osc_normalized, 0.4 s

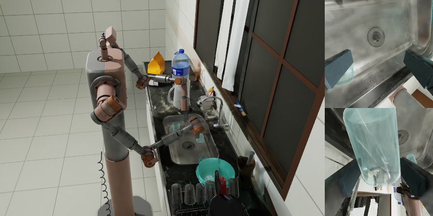R 564 -127 237, 31 51 -80, -91 39 -11, 56. L 525 111 177, 0 -46 -89, -32 -84 44, 78. Camera 111 -1550 1445, 12 82 -56, 99 -14 0

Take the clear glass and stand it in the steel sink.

[-0.059, 0.228, -0.102, 0.134, -0.015, 0.009, -0.28, 0.000, 0.000, 0.000, 0.000, 0.000, 0.000, -1.00]
